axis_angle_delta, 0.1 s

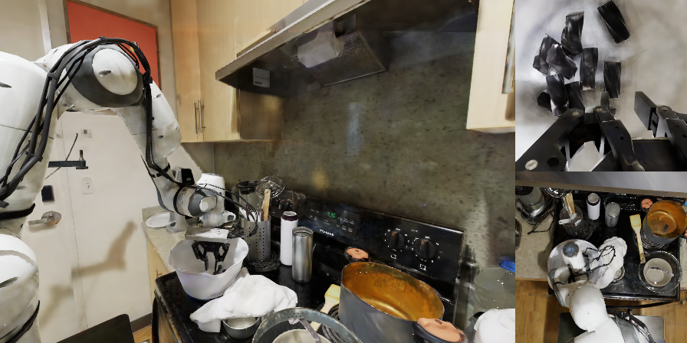R 461 193 57, -3 -1 -100, -73 69 1, 27. Camera 134 -459 502, 64 76 -13, 76 -65 -1

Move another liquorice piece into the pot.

position: 0.2 0.0 -2.5; rotation: 0.02 -0.81 -0.59 1.7; gripper: 2.7
